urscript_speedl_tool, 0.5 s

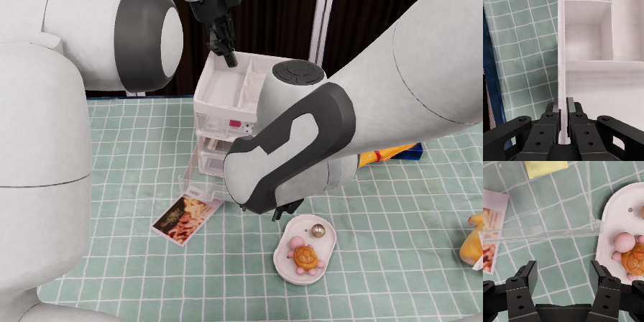R 43 676 525, -11 99 8, 94 13 -30, 50. L -18 568 857, 33 94 -8, -22 -1 -98, 5. Camera 795, 1 72 69, 100 -1 0

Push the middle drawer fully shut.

speedl(in_tool([0.005, -0.037, 0.002, 0.03, -0.01, -0.14]), a=5) # right
rq_move(104) # right
speedl(in_tool([0.000, 0.000, 0.000, 0.00, 0.00, 0.00]), a=5) # left
rq_move(255) # left
